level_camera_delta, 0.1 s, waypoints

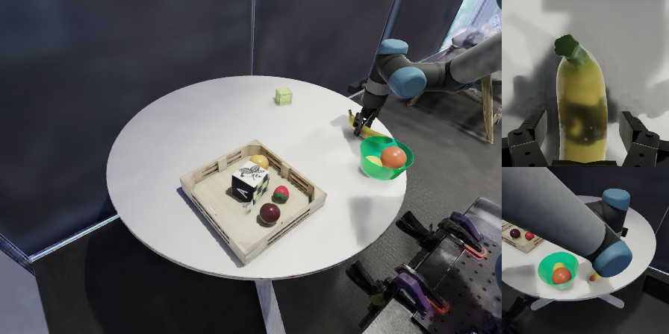R 412 581 794, 0 100 0, 76 0 65, 61. Camera 606, 1 70 71, 100 -1 0

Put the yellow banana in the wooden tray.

R500500500500500500460
